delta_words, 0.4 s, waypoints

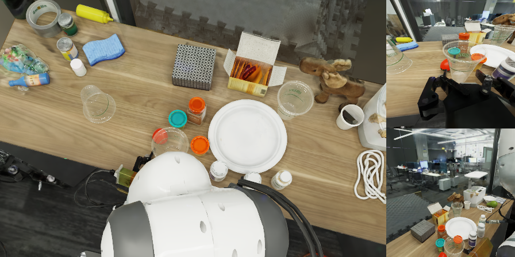R -64 1044 247, 31 40 86, 94 1 -35, 81. Camera 1082, 0 96 30, 100 0 0

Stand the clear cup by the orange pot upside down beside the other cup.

R right 3 down 2 away 13 tipright 1 open 1
